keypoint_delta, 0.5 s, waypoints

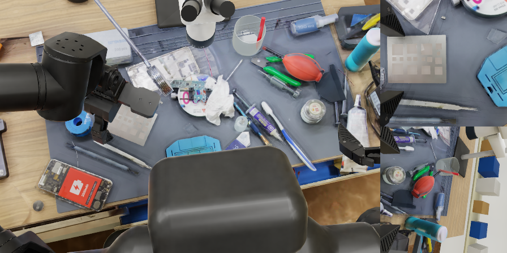R 340 897 288, -32 58 75, 91 -3 41, 108. L -167 1035 317, 0 100 1, -41 1 -91, 88. Camera 1050, 0 96 28, 100 0 0

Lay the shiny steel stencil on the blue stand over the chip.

L501505509498499492501500506
